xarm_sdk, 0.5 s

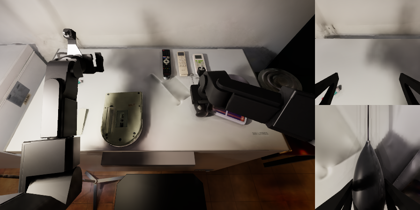R 533 -157 24, 16 1 -99, 6 -100 0, 47. L 656 288 145, 86 0 -50, 0 -100 -1, 99. Base. Camera 219 22 530, 51 -1 -86, -1 -100 0
right.set_servo_cartesian([532.6, -157.0, 23.8, -179.9, -9.0, 3.2])
right.set_gripper_position(396)
left.set_servo_cartesian([656.0, 288.5, 145.0, -179.3, -59.8, -0.8])
left.set_gripper_position(843)
base.move(0.0, 0.0, 0.0)

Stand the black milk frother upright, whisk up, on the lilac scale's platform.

right.set_servo_cartesian([526.2, -152.4, 64.8, -178.6, -8.7, 2.4])
right.set_gripper_position(277)
left.set_servo_cartesian([656.0, 288.3, 144.8, -179.1, -59.7, -1.0])
left.set_gripper_position(842)
base.move(-0.1, 0.0, 0.0)
